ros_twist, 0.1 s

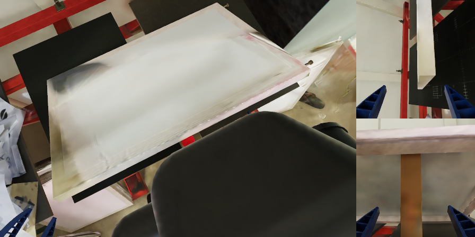R 145 -199 113, 87 5 50, 5 -100 1, 85. L 158 331 267, 64 -67 -37, -50 0 -87, 71. Camera 132 8 767, 16 -8 -98, -47 -89 0

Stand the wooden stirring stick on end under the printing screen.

finished: true
